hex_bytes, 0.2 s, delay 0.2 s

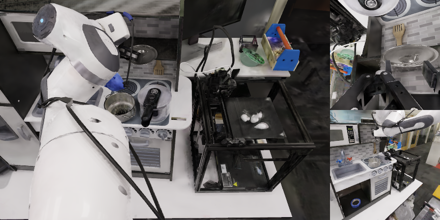R -102 465 617, 35 70 62, -87 0 49, 50. Camera 1249, 1 77 64, 100 -1 0

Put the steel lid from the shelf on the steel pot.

8177FD8087EC8087F56F7
